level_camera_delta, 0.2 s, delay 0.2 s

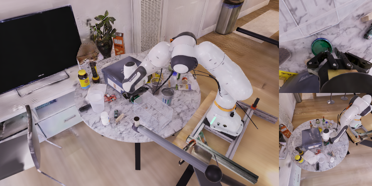R -65 1053 990, 0 100 0, -94 0 -35, 26. Camera 1074, 0 70 71, 100 0 0

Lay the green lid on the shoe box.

R501503500500500499474
